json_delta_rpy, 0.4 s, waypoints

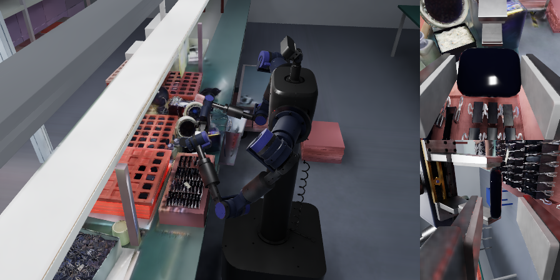R 395 -149 122, 0 97 -26, 0 -26 -97, 23. L 399 -98 121, -1 -85 -53, -100 1 0, 44. Camera 108 1551 1277, 12 -82 -56, -99 -14 0

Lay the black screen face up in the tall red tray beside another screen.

{"right": {"position": {"x": 0.1, "y": -33.1, "z": 3.7}, "rotation": {"roll": -5.3, "pitch": -10.5, "yaw": 7.7}, "grip": 0.24}, "left": {"position": {"x": 41.5, "y": 10.4, "z": -5.8}, "rotation": {"roll": 2.2, "pitch": 1.2, "yaw": 12.5}, "grip": 0.41}}
